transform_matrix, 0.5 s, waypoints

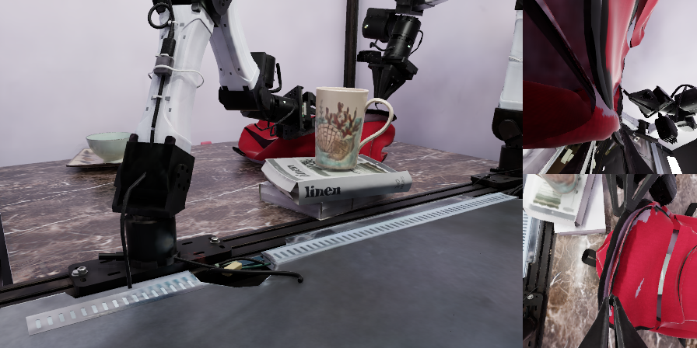R 243 -231 168, -4 45 -89, 99 12 2, 8. L 248 -76 127, -9 -97 -24, 43 -26 86, 33. Camera -552 563 269, 83 -49 -25, -51 -86 -1
right matrix: -0.114 0.993 -0.040 0.243 0.885 0.120 0.450 -0.231 0.451 0.016 -0.892 0.168; gripper: 0.008
left matrix: 0.896 0.434 -0.090 0.248 0.028 -0.259 -0.966 -0.076 -0.443 0.863 -0.244 0.127; gripper: 0.033

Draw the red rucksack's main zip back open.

right matrix: -0.121 0.992 -0.044 0.246 0.886 0.127 0.446 -0.230 0.448 0.015 -0.894 0.162; gripper: 0.000
left matrix: 0.898 0.435 -0.068 0.255 0.034 -0.224 -0.974 -0.080 -0.439 0.872 -0.216 0.137; gripper: 0.000
